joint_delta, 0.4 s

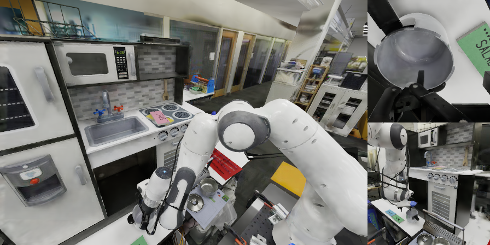R joints 28 55 8 -114 -3 185 -19, 496 383 123, 18 25 -95, -80 60 0, 79. Camera 79 524 907, 66 -58 -48, -63 -77 6

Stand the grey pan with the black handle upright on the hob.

R493511505507491502489466
